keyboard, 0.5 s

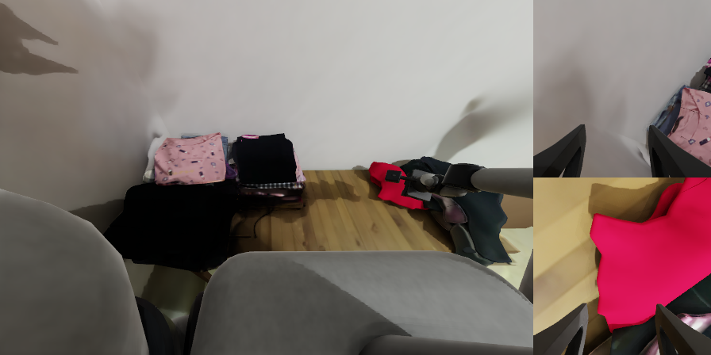R 573 469 393, 25 85 46, 40 -52 75, 47. L -350 -64 358, 28 35 90, 60 67 -44, 44. Base. Camera 624, 0 71 70, 100 0 0

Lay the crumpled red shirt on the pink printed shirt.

R> d24 f36 w14 e1 L> z2
